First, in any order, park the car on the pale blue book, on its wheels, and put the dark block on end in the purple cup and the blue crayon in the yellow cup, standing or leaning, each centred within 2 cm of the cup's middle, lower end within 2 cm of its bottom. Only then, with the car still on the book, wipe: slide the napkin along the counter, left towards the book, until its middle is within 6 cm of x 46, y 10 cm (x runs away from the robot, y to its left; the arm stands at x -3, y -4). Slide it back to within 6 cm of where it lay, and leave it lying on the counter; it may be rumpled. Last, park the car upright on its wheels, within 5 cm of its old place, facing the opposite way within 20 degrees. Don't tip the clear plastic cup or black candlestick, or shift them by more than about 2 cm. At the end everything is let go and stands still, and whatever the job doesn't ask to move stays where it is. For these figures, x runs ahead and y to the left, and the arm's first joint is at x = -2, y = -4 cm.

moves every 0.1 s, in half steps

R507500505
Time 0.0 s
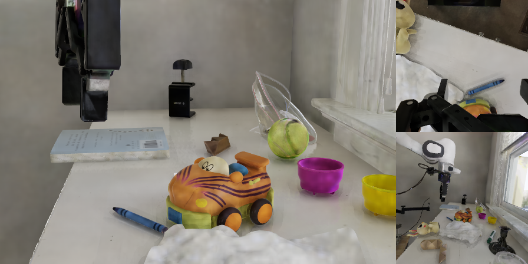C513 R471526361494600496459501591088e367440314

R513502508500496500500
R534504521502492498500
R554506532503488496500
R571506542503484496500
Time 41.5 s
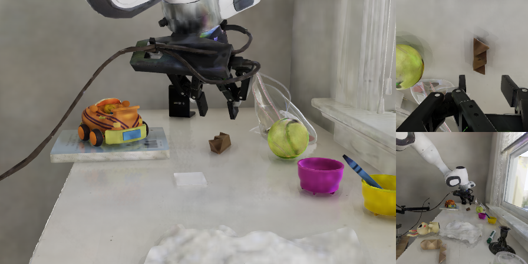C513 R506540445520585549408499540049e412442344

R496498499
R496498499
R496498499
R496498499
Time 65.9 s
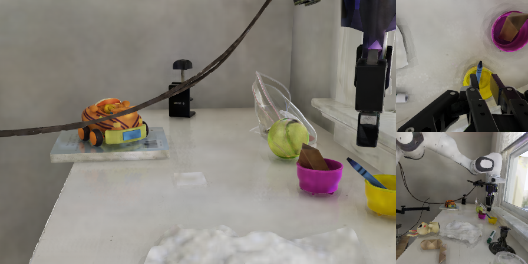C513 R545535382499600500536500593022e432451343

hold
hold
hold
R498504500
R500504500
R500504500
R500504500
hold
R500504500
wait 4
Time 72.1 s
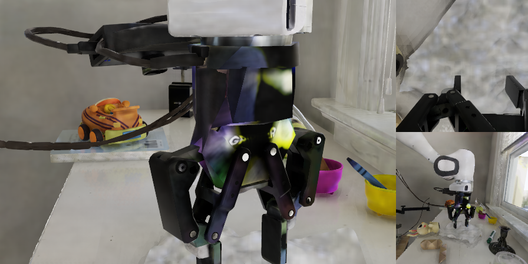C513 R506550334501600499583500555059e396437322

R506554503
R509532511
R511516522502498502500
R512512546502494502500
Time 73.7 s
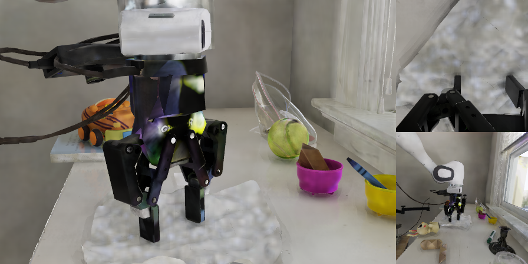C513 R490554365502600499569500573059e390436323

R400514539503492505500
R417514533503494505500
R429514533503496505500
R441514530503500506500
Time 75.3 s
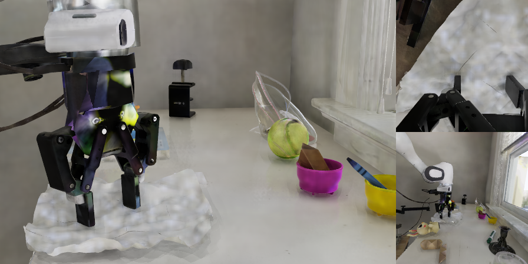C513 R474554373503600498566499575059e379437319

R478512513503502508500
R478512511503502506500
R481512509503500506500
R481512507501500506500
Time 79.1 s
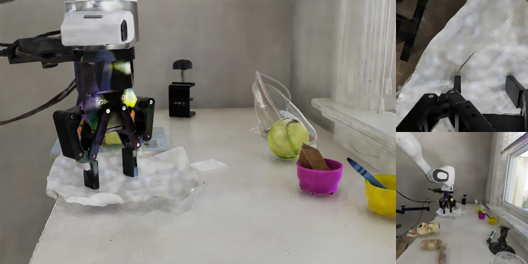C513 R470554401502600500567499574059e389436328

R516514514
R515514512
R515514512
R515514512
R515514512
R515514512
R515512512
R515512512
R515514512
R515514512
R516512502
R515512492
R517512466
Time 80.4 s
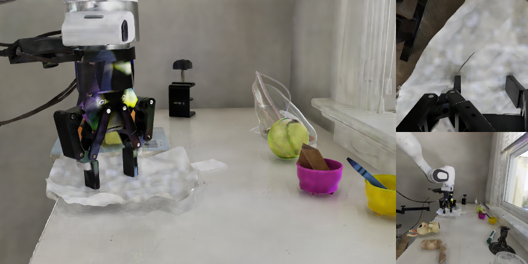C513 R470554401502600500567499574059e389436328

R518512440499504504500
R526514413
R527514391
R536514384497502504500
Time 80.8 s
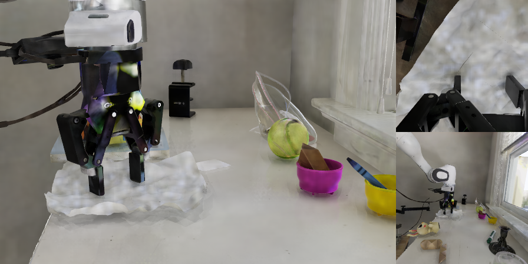C513 R473554393501600501570498572059e388436326

R542514383497502504500
R553514392497504504500
R564514400496504501500
R575514407496504501500
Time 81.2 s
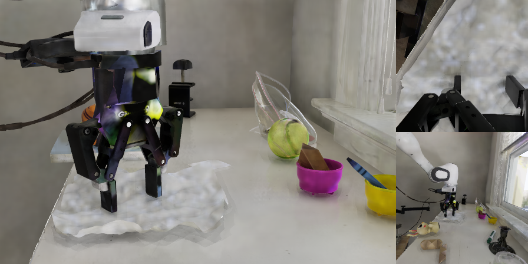C513 R480554381500600502573498568059e387436324

R583514412496504501500
R594514416494504501500
R602514419494502501500
R608514422494502501500
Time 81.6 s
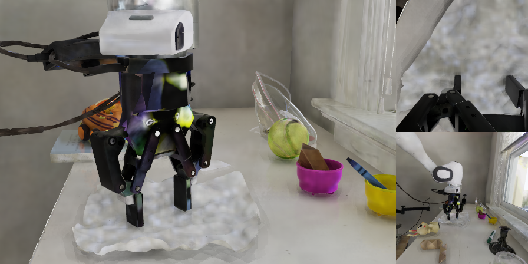C513 R489554371500600503577498564059e390436324

R608514422494502501500
R602514415494504501500
R597514408492506501500
R581514398492506501500
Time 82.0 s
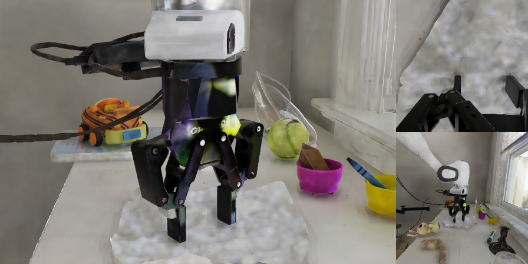C513 R500554362501600503580498560059e397437326

R568514388492508503500
R550514382494508503500
R539514376494508503500
R529514375494506503500
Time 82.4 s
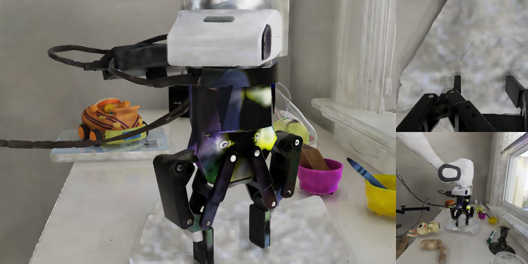C513 R506554349501600503584497553059e399437325

R521514378494504503500
R514514395492500503500
R510514413492498503500
R507512436492496503500
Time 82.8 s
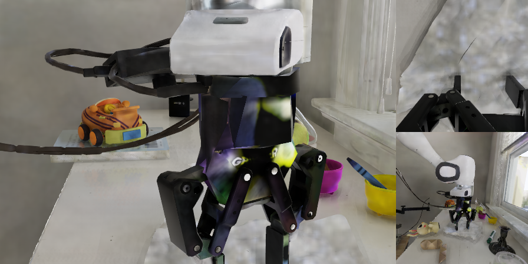C513 R507554338502600503586497550059e399437324

R504512452494494503500
R503504462494494503500
R503496464494494503500
R503474466494494503500
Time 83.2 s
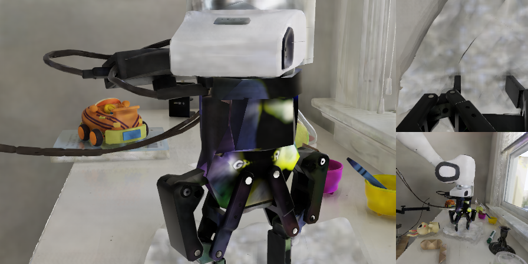C513 R507554337501600502586497550059e399437323

R503450466494494503500
R505430466494494503500
R508412469494496501500
R508418471496496501500
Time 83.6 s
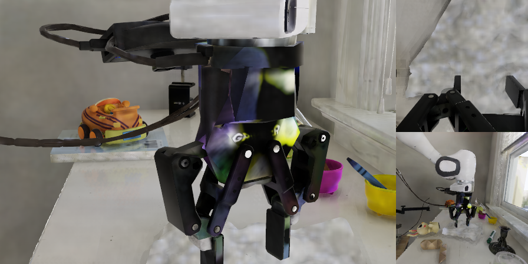C513 R507547336500600502586499551059e396437323

R508432473496496501500
R508454473494496501500
R508470473494496501500
R508480473494496501500
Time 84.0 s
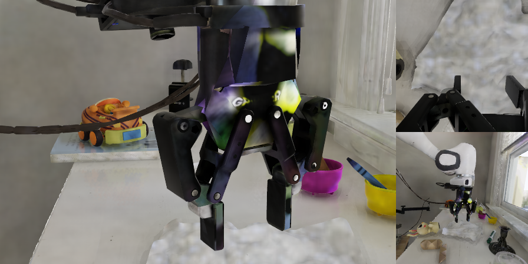C513 R507543336501600502586498551059e394436322

R508482473494496501500
R507482475494496501500
R507482475494496501500
R507484479496496501500
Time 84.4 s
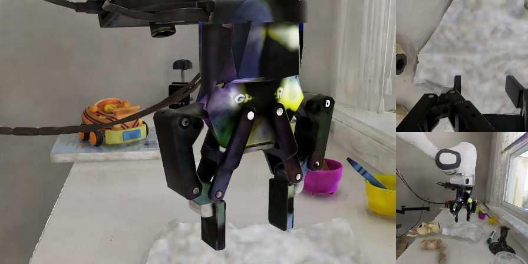C513 R507541334501600501586499551059e394436322

R506488485
R505494493
hold
hold
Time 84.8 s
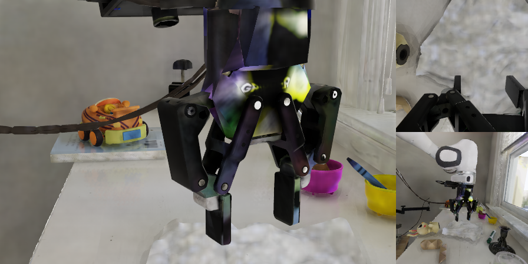C513 R508540333500600500585500552059e394436322

R501504504
R502504502
hold
hold
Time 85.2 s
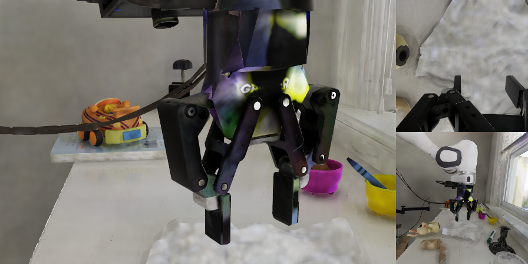C513 R508540333500600500585500553059e394436322

hold
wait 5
R499500510
R499500520
R498502546
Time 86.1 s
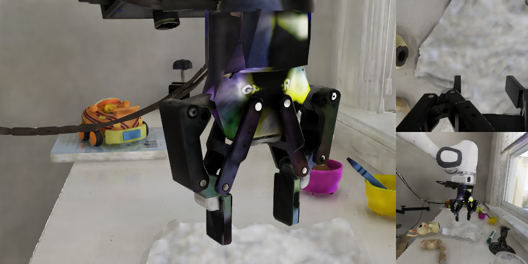C513 R508540334500600499585500553059e394436322

R495504568500498500500
R494504590
R494506602502500500500
R496506606
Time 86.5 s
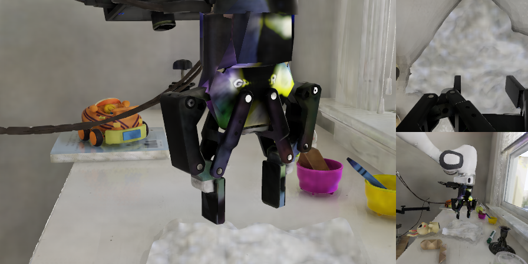C513 R507541345500600498583501556059e395436324

R495506608504500501500
R495506608
R495504610504502501500
R495504610506502501500
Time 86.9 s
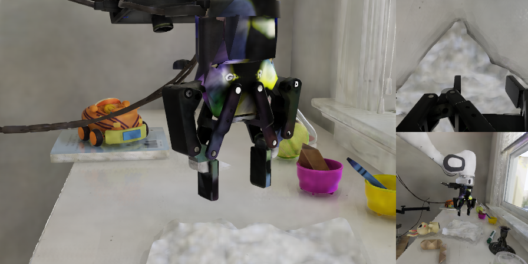C513 R506541359500600497581502558059e397437327

R495504610
R495506610506502501506
R495506610506502501506
R493506610506502501505
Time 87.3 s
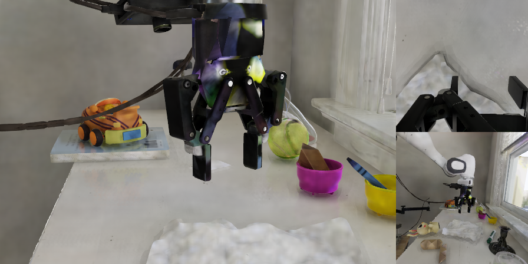C513 R505542373500600497580501560065e401437330

R495506612
R495506612506502501500
R495506612
R493506612506502501500
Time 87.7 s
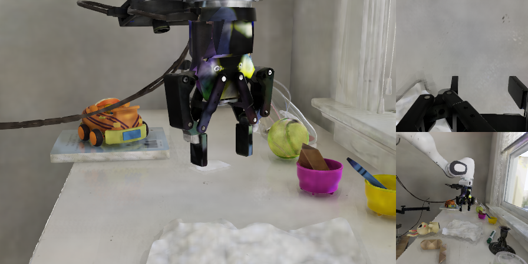C513 R504543388501600498579501562065e405438333

R493506612504502503500
R493504612
R493504610504502503500
R494504606
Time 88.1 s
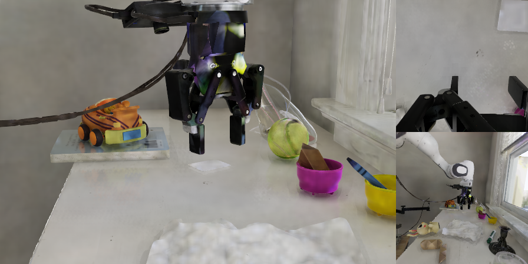C513 R504543403501600499578500563065e409440338

R493504596502502502500
R493504578
R493502564
R493502552500502502500
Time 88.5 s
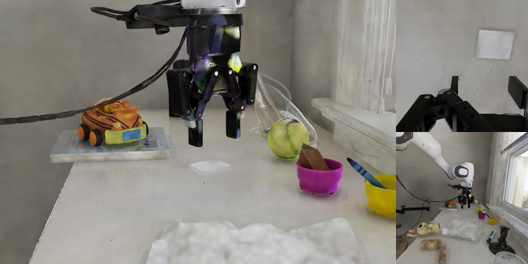C513 R503544414501600500577499564065e413442342

R494500546
R493500539
R493500533
R494500529
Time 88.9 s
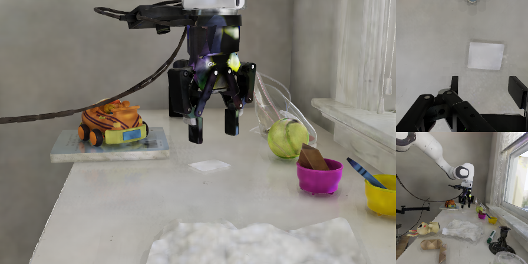C513 R503544419500600501576499564065e415443344

R492498527
R493498525
R492498527
R493500521
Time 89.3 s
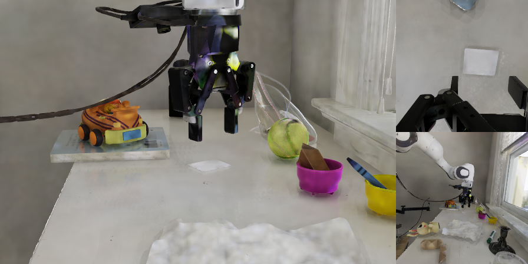C513 R503544422500600501576499564065e416444345

R494500515
R495500509
R493498507
R493498505
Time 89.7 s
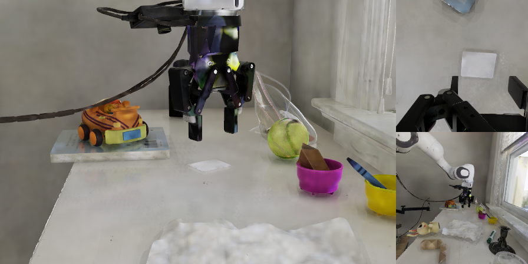C513 R503544423500600501577500564065e417444346

R493498505
R495500503
hold
hold
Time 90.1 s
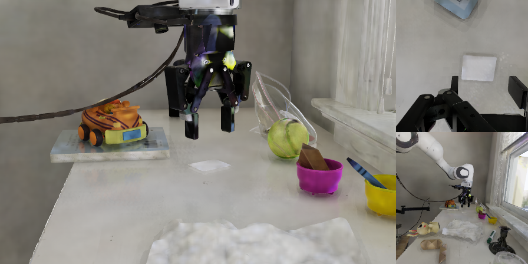C513 R502544424500600500578500563065e416444346

R503500496
hold
hold
hold
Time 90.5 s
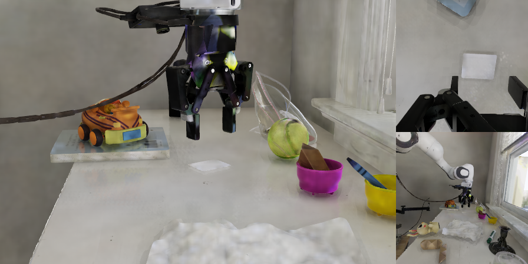C513 R502544423500600500578500563065e417444346

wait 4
R500508502
R500516502500504500500
R497538504500510500500
R497558508500516500500
R499564508502514500500
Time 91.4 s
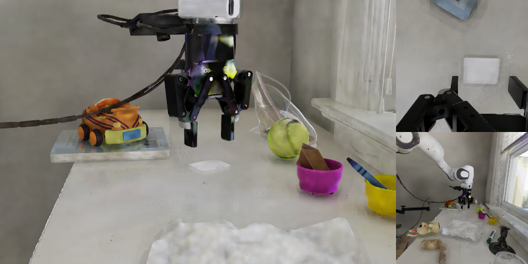C513 R501548424499600498580502560065e418445347

R501566506502508498500
R504552503503504496500
R502540500503504496500
R495524495503502494500
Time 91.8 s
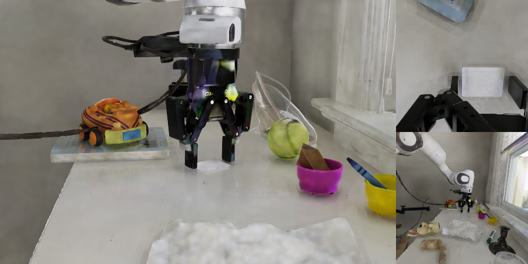C513 R502556424498600498581503558065e421447349

R487512492505498495500
R482508485505484495500
R475508478505468497500
R470508470503454496500
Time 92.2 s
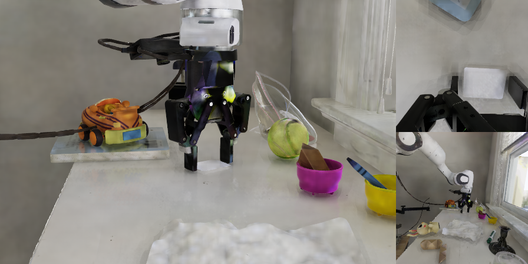C513 R501556424499600498577502564065e420446349

R466508465502446498500
R467508459502442498500
R468508455504442499500
R472508452504440499500
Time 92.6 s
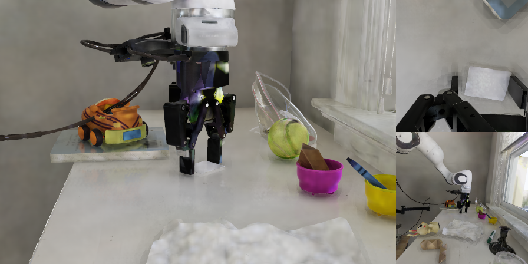C513 R498556420499600498556503583065e417445347

R473508450504440499500
R475508450504440499500
R476508452504442499500
R478508451504442499500
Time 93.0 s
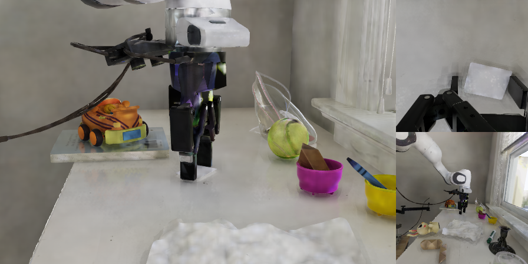C513 R497556415499600497530503595065e414443344

R480508451506440499500
R484508453506442499500
R486508454506444499500
R487508464506456499500
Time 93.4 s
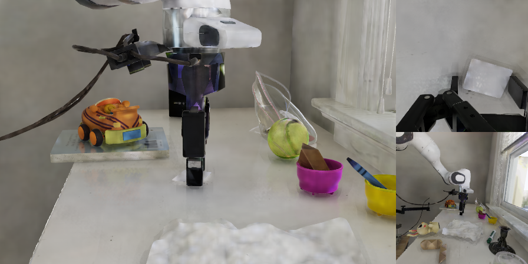C513 R497556409499600497502503600065e412442342

R486508470506466499500
R487508480506478499500
R486508484506488499500
R487498492506492499500
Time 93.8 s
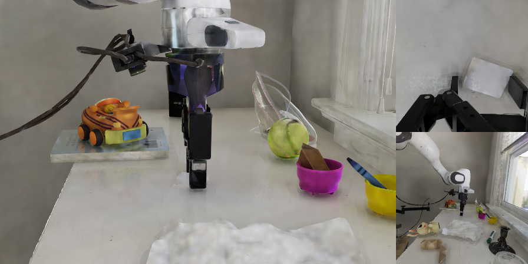C513 R497556407499600497492503600065e411441341

R486490500506496499500
R485464504506496499500
R487438506506498499500
R487432504
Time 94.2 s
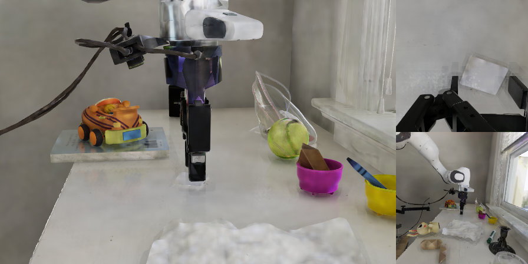C513 R497552408501600497491503600065e410441340

R487436504
R488458502
R488478502506498503500
R488492502505498505500
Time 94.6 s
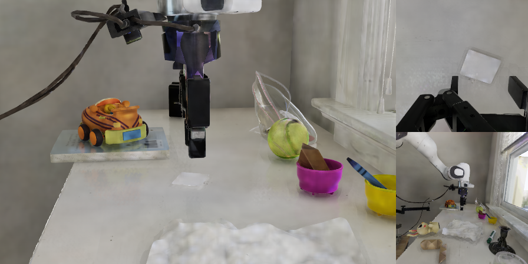C513 R496546408502600498491503600065e407440339

R488496502505498505500
R488496502505498505500
R489496505506498503500
R492496501
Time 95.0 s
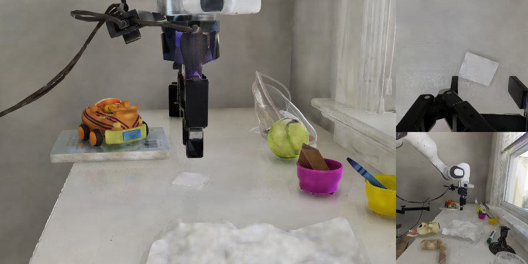C513 R496546409500600499490501599065e407440339

R494496499
R495498495
R497500495
R495502495
